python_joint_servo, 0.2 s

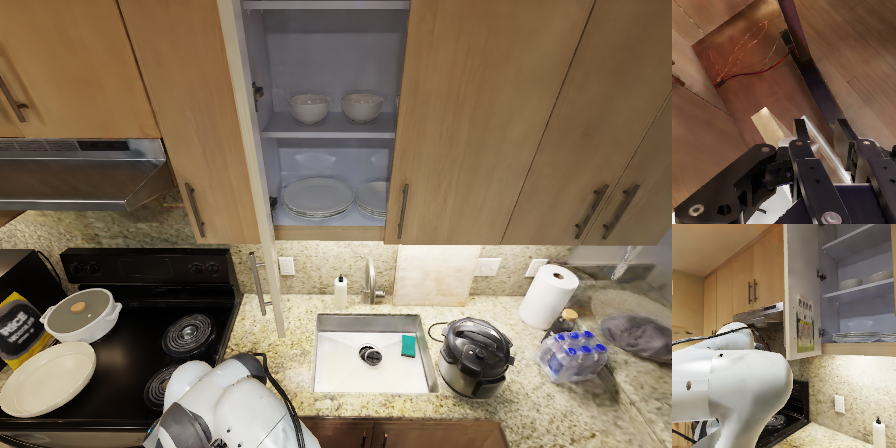R joints 61 69 10 -95 -23 122 28, 155 372 8, -7 -64 -76, -89 39 -25, 25. Camera -124 4 1273, 81 13 -57, 16 -99 0
arm.servo_j([1.058, 1.206, 0.177, -1.658, -0.408, 2.130, 0.485])
arm.gripper.move(0.025)

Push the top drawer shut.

arm.servo_j([1.046, 1.283, 0.258, -1.631, -0.630, 2.093, 0.523])
arm.gripper.move(0.026)
